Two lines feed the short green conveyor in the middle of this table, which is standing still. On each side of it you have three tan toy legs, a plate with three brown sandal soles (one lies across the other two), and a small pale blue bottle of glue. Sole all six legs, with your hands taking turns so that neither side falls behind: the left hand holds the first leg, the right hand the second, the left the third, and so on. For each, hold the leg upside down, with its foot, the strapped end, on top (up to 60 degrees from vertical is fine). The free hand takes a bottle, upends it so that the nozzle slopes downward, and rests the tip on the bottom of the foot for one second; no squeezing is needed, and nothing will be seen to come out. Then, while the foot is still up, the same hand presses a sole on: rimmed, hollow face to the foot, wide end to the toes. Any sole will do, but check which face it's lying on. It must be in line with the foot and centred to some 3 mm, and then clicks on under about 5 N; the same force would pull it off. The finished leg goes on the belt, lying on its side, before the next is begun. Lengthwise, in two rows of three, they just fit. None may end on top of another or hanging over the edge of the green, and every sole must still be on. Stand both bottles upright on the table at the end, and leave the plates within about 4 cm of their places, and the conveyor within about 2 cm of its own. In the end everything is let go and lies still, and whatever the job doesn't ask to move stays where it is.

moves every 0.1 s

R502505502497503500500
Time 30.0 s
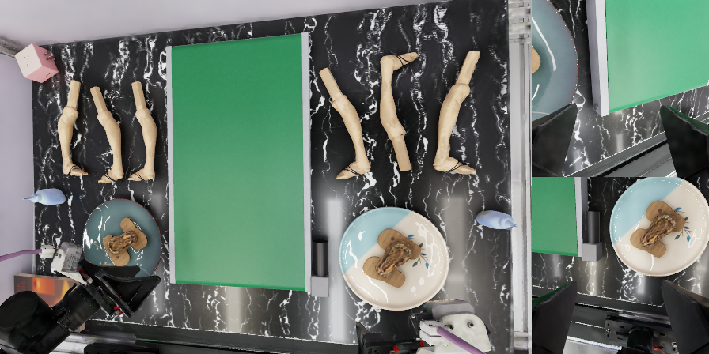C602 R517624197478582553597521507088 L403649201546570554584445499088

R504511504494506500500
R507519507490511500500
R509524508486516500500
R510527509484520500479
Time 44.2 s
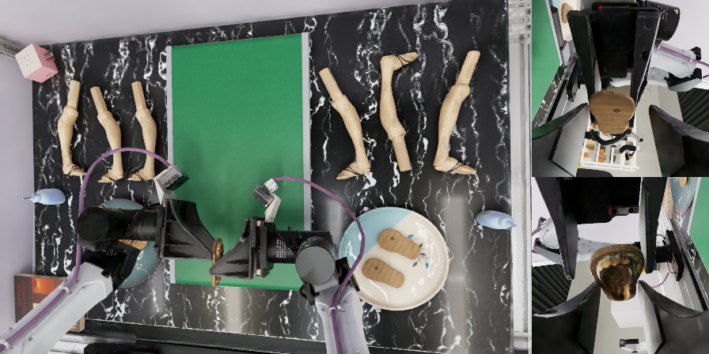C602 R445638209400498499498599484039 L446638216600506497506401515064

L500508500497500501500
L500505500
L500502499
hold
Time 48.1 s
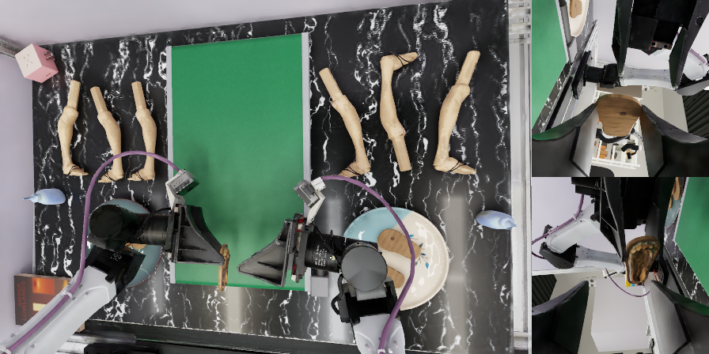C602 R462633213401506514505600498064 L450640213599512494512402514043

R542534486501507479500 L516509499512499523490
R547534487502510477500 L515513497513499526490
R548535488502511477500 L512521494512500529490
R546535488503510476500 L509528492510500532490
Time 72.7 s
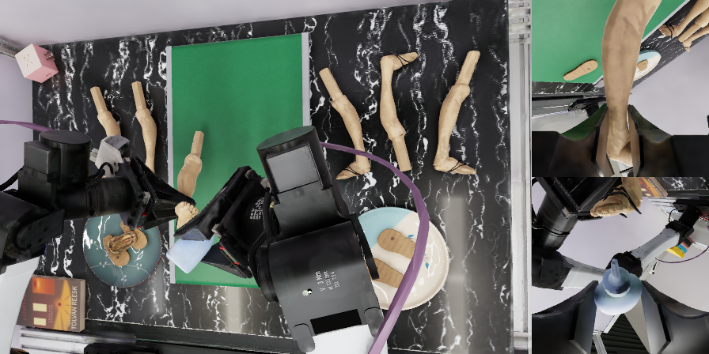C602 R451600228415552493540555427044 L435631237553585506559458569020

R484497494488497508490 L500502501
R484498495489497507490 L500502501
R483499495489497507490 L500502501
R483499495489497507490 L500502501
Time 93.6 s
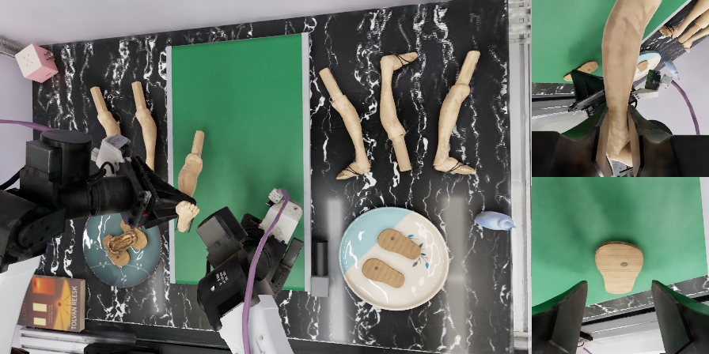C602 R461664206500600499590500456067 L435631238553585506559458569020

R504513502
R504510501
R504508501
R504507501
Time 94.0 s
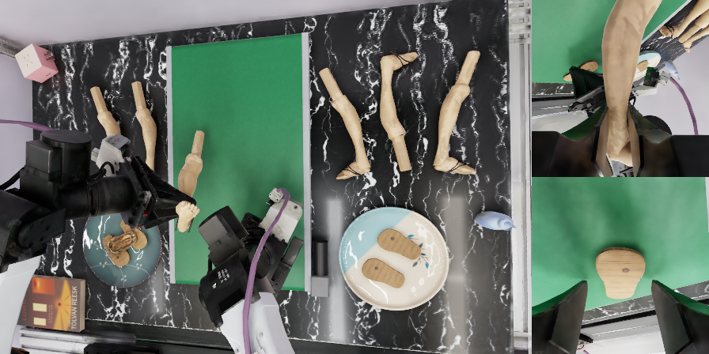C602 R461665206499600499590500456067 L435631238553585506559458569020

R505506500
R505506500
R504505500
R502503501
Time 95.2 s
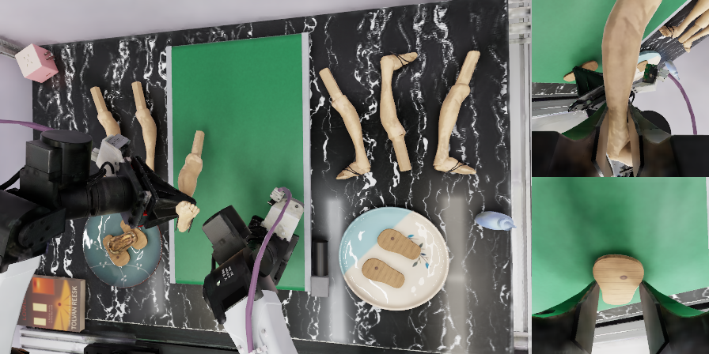C602 R462667206499600499590500457042 L435631238553585506559458569020

R500499500500500500460
R500500500500500500460
R500500500500500500460
R500488500
R500477500
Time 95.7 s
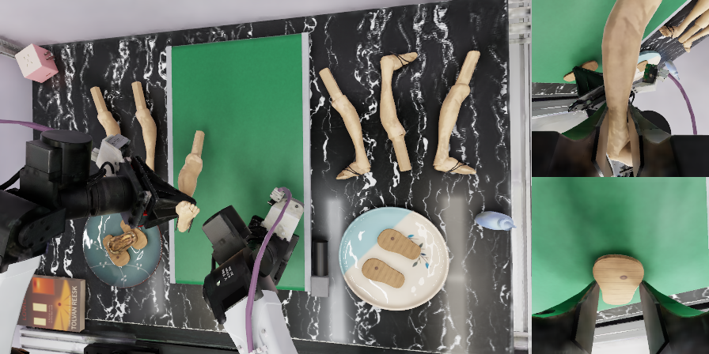C602 R462667206499600498590500457042 L435631238553585506559458569020

R498457502505499502490
R496439505510499504490
R493426508517498507490
R491416511523498508490
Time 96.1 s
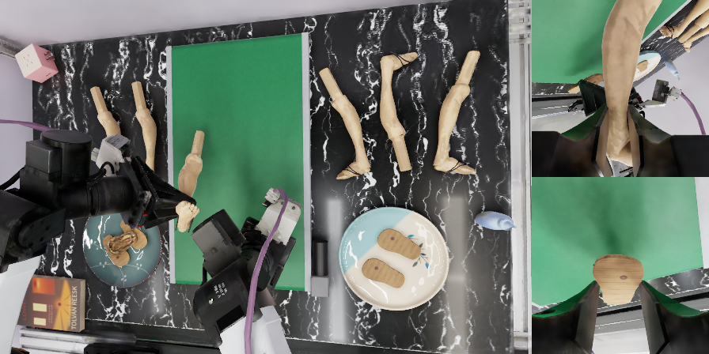C602 R461655208495600505590507458042 L435631238553585506559458569020

R488415515527498509490
R485418517528498509490
R484423518528498508490
R483424520528499508490
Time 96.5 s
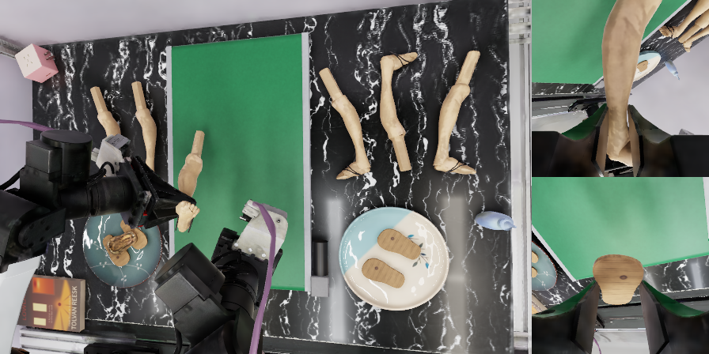C602 R456634212485595527590524464042 L435631238553585506559458569020

R482423522529499509490
R481420523530499510490
R481421526530499510490
R479421530531499511490
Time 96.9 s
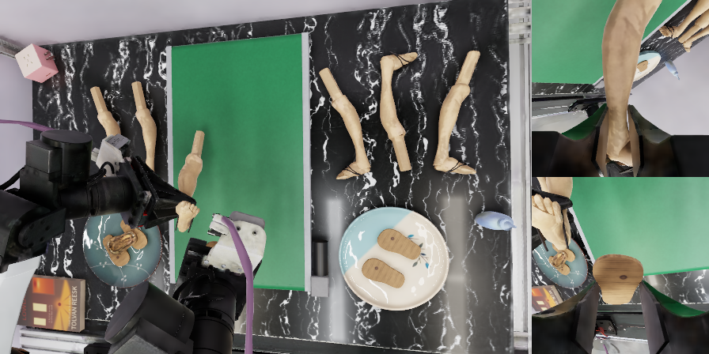C602 R451617217478586546588538472042 L435631238553585506559458569020

R483441528525499509490
R487461523519500507490
R491478518513500504490
R491484516511500503490
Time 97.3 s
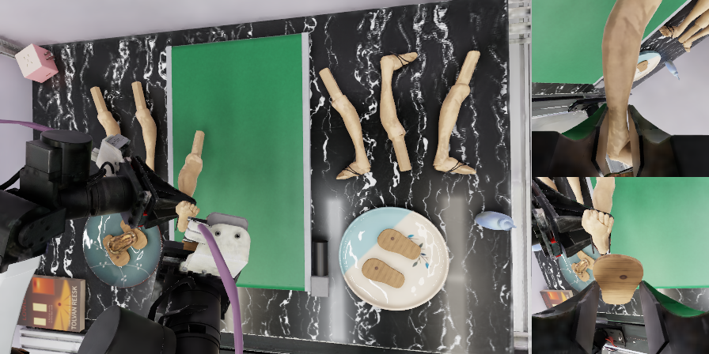C602 R448609222473579556587545478042 L435631238553585506559458569020

R492488516510500503490
R492490516509501503490
R492493515508501503490
R494493513507501502490
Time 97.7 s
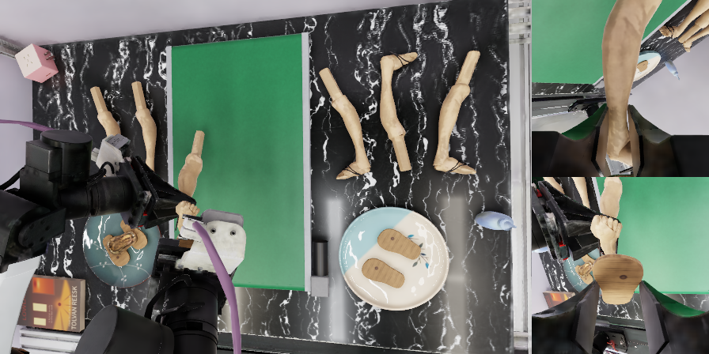C602 R447609223472576558586547480042 L435631238553585506559458569020

R495493512507501502490
R496492511506501501490
R496492510506501501490
R496491510506501501490
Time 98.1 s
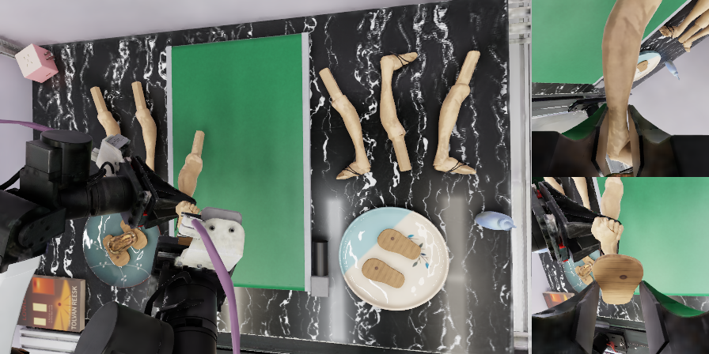C602 R446609224472576558586547481042 L435631238553585506559458569020

R497490510506502502490
R497490509506502502490
R497491507505501502490
R498493504503501501490
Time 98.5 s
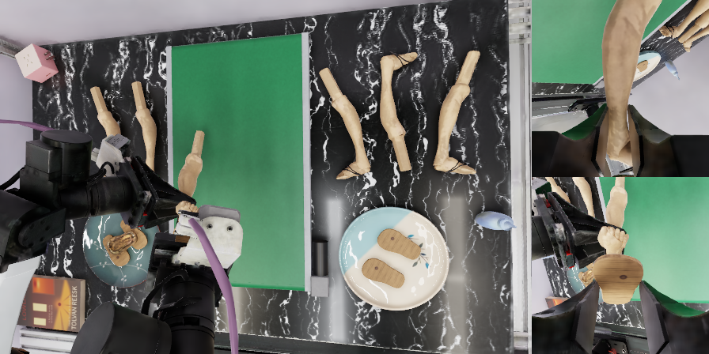C602 R446608227472573562586548481042 L435631238553585506559458569020

R499495501
R499496499
R499497498
R499498498
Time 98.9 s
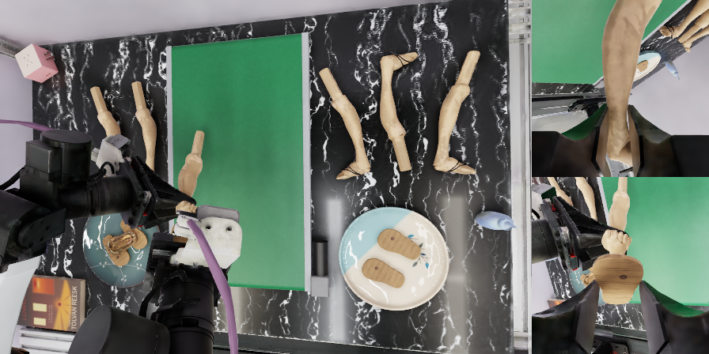C602 R446607227472572563585549482042 L435631238553585506559458569020

R499500498
R499501498
R499501498
R499502498
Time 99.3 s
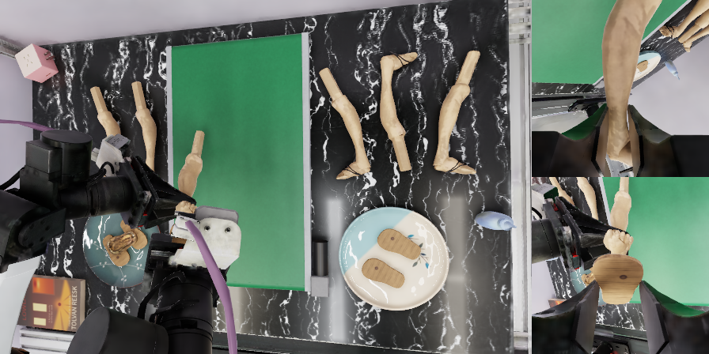C602 R446606227472572563585549482042 L435631238553585506559458569020

R500502498
R500502498
R501502498
R501502499
R501502499
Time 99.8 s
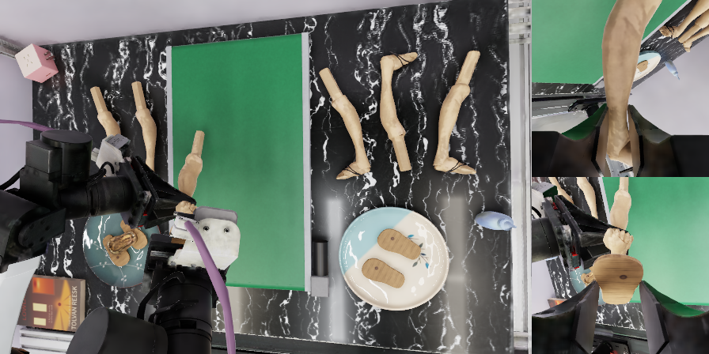C602 R446607227472572563585549482042 L435631238553585506559458569020

hold
R499504502499499500490
R497507504
R496509505498498501490
R496509506
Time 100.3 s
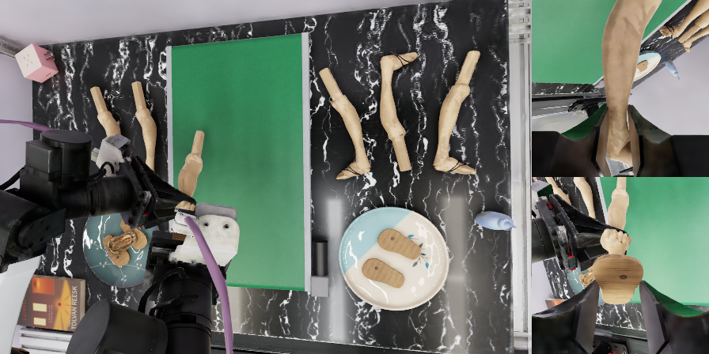C602 R445609227472574562586548481042 L435631238553585506559458569020

R496506506
R496506507
R496506508
R496506509
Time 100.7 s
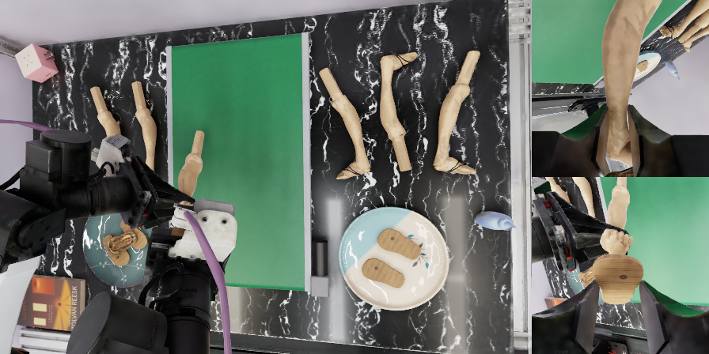C602 R444610227472574561586548482042 L435631238553585506559458569020

R496506508
R498506507
R499505506
R500504505
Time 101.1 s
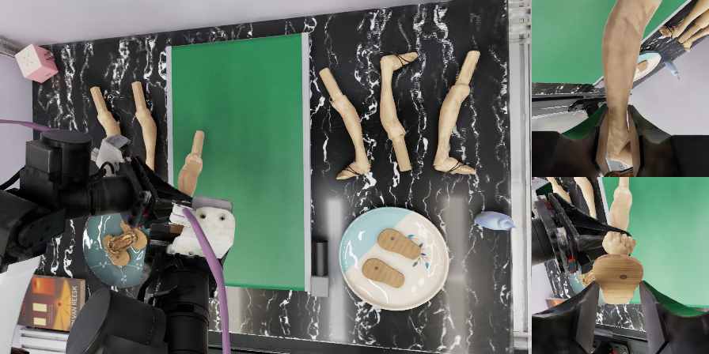C602 R443610228471574561586548482042 L435631238553585506559458569020

R500504505
R500504505
R500504504
R500503502
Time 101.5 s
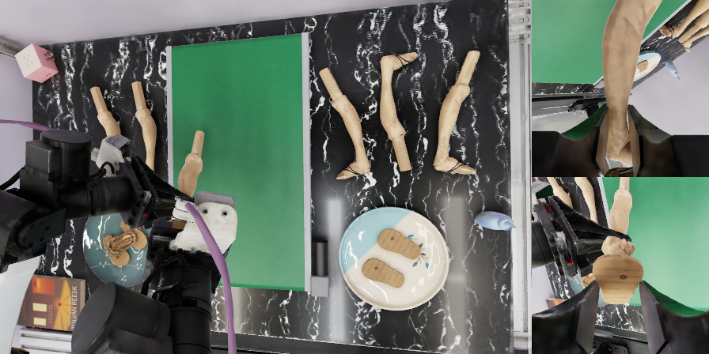C602 R444611229471573561585549482042 L435631238553585506559458569020

R499502500
hold
hold
hold
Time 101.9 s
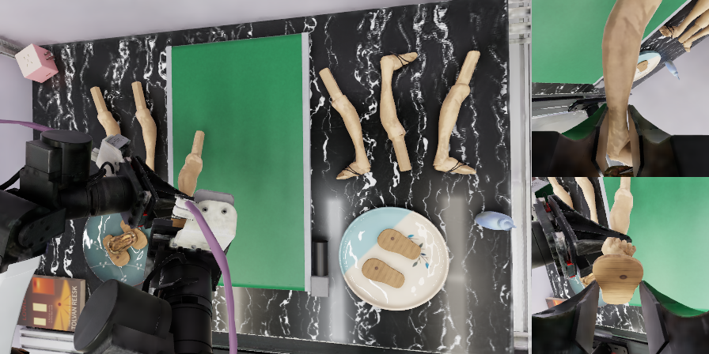C602 R443612229470573561585549483042 L435631238553585506559458569020

hold
R501501502
R502503505
R501505506
R500506507
R498508507
R497509507
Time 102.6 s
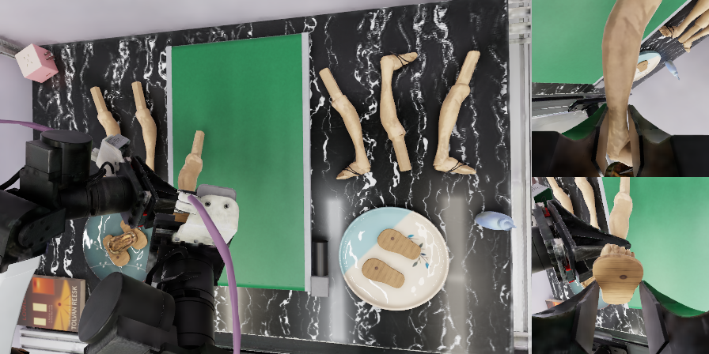C602 R444612231470573561585549483042 L435631238553585506559458569020

R497508506
R497508506
R497509506
R496511508
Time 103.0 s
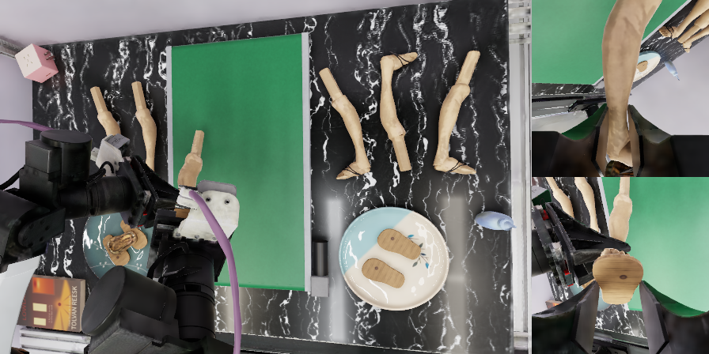C602 R443613232470573561585550483042 L435631238553585507559458569020

R495513509
R496511508
R497510507 L501499498
R498509505 L502499498
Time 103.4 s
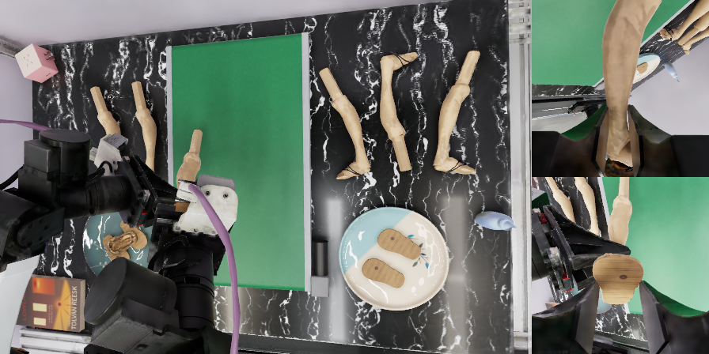C602 R442615233469573561585550483042 L435631238552585507559458569020

R499507503 L502499498
R499507503 L502499498
R499506503 L502499498
R499506503 L502499498
R499506503 L502499497
R499506503 L503499497
R500505502 L503499497
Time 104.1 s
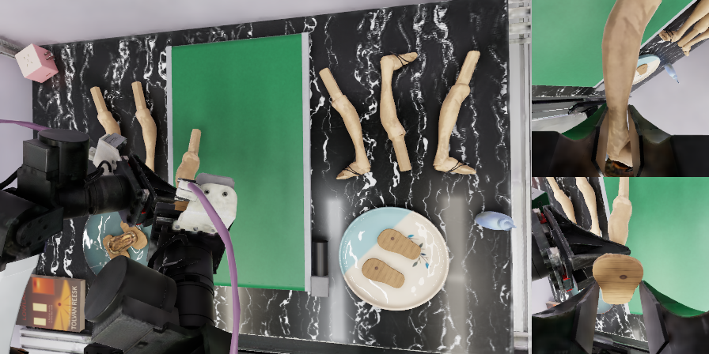C602 R442615234469573561585550484042 L434632239552585508559458569020

R500505502 L504498497
R501505501 L504498496
R501505501 L504498496
R501505501 L504498496
R501505501 L504498496
R501505501 L504498497
R501505501 L504499497
R501505501 L504499497
R501505501 L503498497
R501505501 L503499497
R503499496 L503499497
R505494491 L503499497
R507489487 L503499497
R509484482 L503499497
R508481479501501499490 L503499497
R507479479503500499490
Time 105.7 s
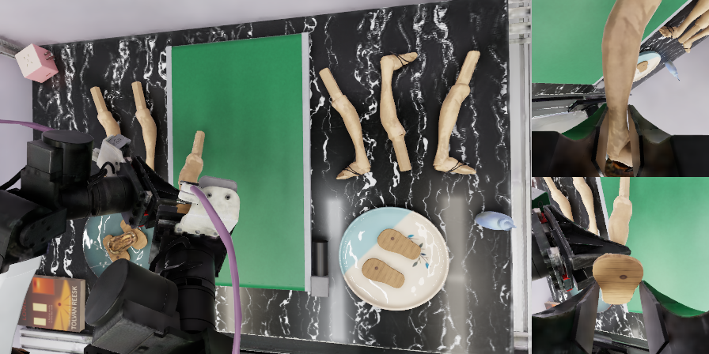C602 R443615233470573561585549483042 L436631237553585506559458569020

R504480481503500500490 L497500501
R502482484503499500490 L494501503
R500482485503499501490 L492501505
R500483486 L492502505
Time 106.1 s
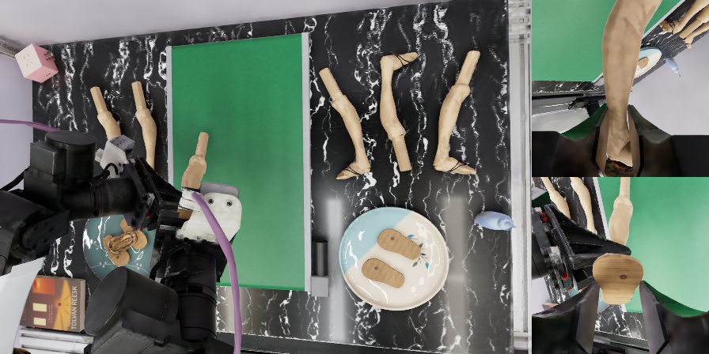C602 R444614232472573562586548482042 L437631237554584505559458568020

R500483486 L492502505
R500482486 L493501505
R500483487 L493501505
R500484489 L492502506501497502490
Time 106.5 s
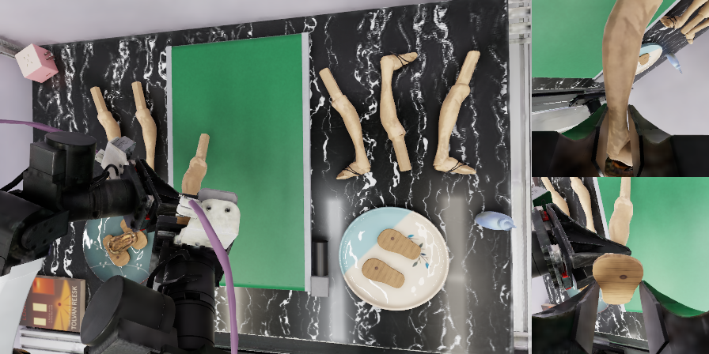C602 R444613231473573563586548483042 L437630236555583504560457568020

R500486491 L493504507502497503490
R500489493 L494506508501497503490
R500492495 L495509509501497503490
R500495497 L495510509501497504490
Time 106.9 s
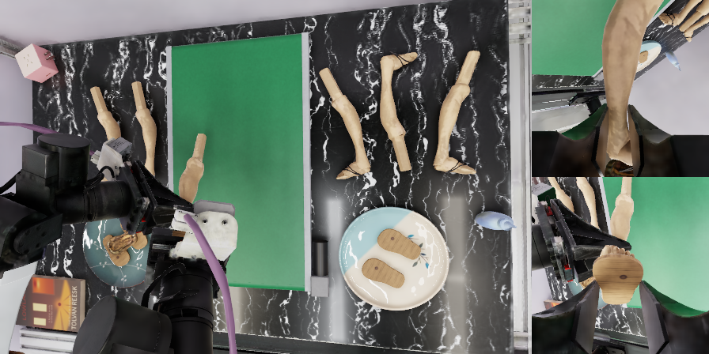C602 R444609228470571564586549485042 L437629235556583505559456568020

L497510508501498503490
R501504504 L498510506501499503490
R502505505 L498509504
R502505506 L499508503
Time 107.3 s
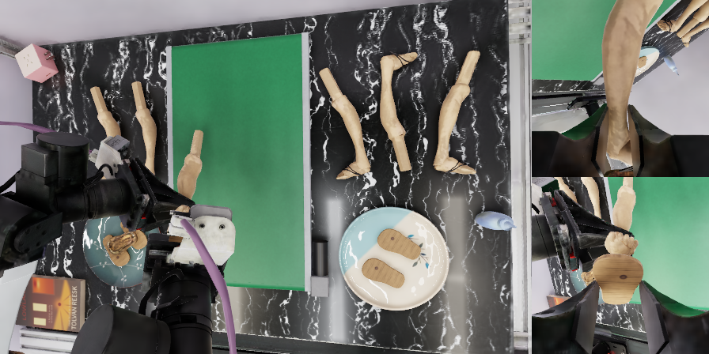C602 R444609227469571563585550486042 L436629237554584507559456568020

R502505506 L500506502
R501504506 L500505501
R500504505 L500503500
R500504504
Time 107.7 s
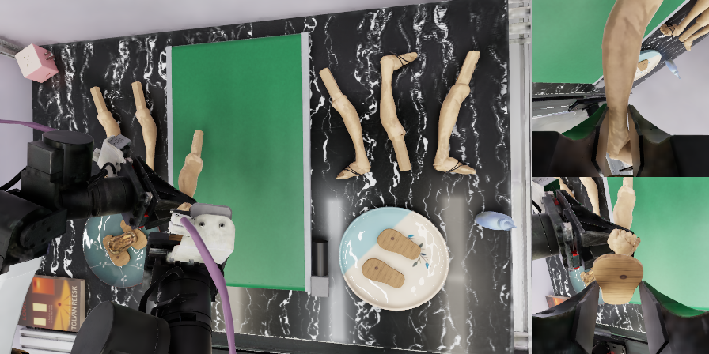C602 R443610227469572563586550486042 L436631237553584506559458569020

R500502503
R501499502
R501498502
R501498502
R501498502
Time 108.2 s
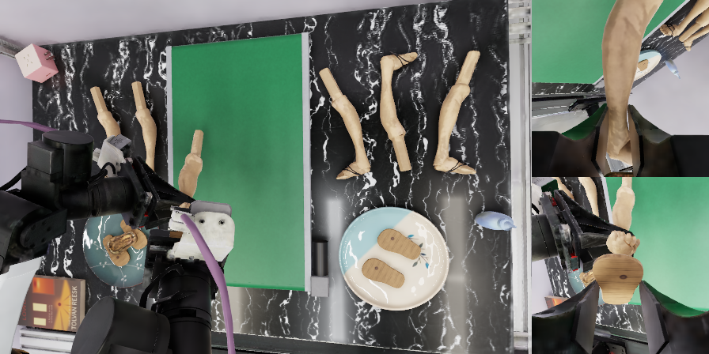C602 R443610227469572563586550485042 L436631237553584506559458569020

hold
hold
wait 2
R504502500
R506503501
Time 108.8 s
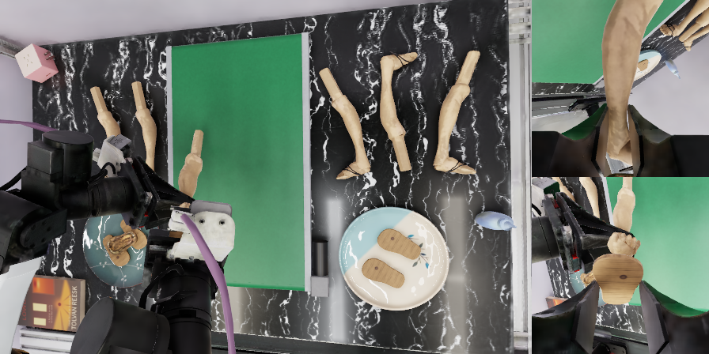C602 R444609228469571563585550485042 L436631237553584506559458569020

R507503501
R505505501
R501507501
R499507501
